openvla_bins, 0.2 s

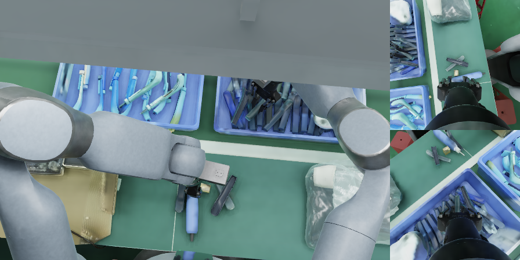R 193 -63 1200, -13 50 86, -71 -65 28, 21. L 18 149 1058, 14 30 94, -25 93 -26, 44. Camera 1154, 0 -31 -95

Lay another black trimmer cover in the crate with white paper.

129 128 128 128 128 128 0 128 128 128 128 128 128 111
